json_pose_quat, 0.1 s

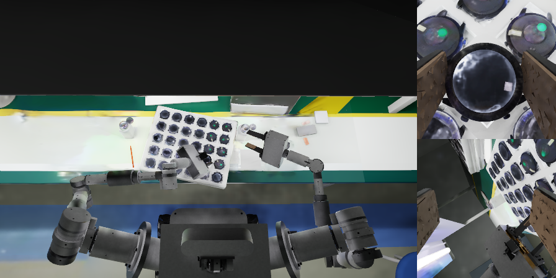R 415 -172 200, 48 82 -30, -53 0 -85, 64. L 352 18 88, 30 -49 -82, -86 -52 0, 47. Camera 13 31 1369, 32 -2 -95, 0 -100 2
{"right": {"position": [0.415, -0.172, 0.200], "rotation": [0.590, -0.708, 0.388, -0.017], "gripper": 0.064}, "left": {"position": [0.352, 0.018, 0.088], "rotation": [0.148, 0.830, -0.469, 0.263], "gripper": 0.047}}

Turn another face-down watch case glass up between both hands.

{"left": {"position": [0.352, 0.018, 0.085], "rotation": [0.147, 0.832, -0.465, 0.264], "gripper": 0.035}}
